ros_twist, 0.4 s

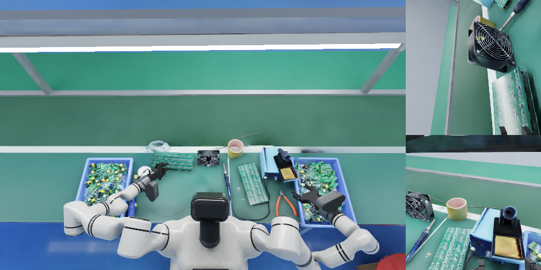R 237 -409 199, 75 33 -57, 41 -91 1, 62. L 400 224 85, 72 -53 -44, -50 3 -86, 25. Camera -149 9 1279, 53 2 -85, 1 -100 -1

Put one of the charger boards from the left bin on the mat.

right_twist: {linear: {x: 0.000, y: 0.000, z: 0.000}, angular: {x: 0.00, y: 0.00, z: 0.00}}
right_gripper: {position: 0.062}
left_twist: {linear: {x: -0.020, y: 0.016, z: 0.106}, angular: {x: 0.01, y: 0.01, z: 0.00}}
left_gripper: {position: 0.035}
